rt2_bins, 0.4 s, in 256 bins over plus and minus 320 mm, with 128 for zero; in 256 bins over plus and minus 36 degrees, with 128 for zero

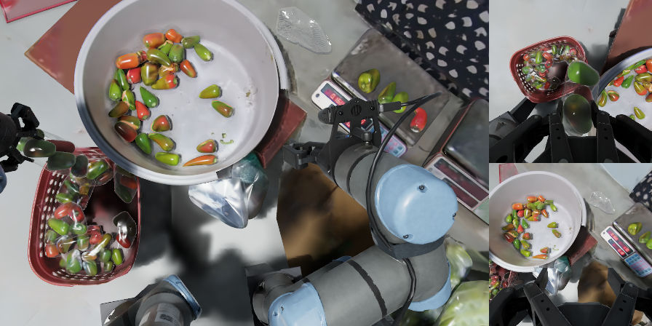R 366 -264 671, 47 2 -88, 2 -100 -1, 88. L 459 295 553, -1 -4 -100, 87 -49 1, 42. Camera 240 -53 1290, 16 -12 -98, -16 -98 9

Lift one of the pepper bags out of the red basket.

0 128 128 128 128 128 128 0 124 124 140 130 122 150 250
